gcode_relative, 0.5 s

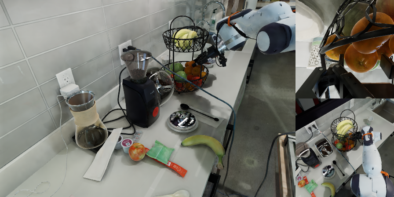R 606 -603 121, 79 20 -58, -24 97 1, 62. Camera 314 540 613, 42 -73 -54, -88 -46 -6

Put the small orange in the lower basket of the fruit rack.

G91 G1 X-61.1 Y-14.3 Z39.2 A0.0 B0.0 C0.0 S61.6
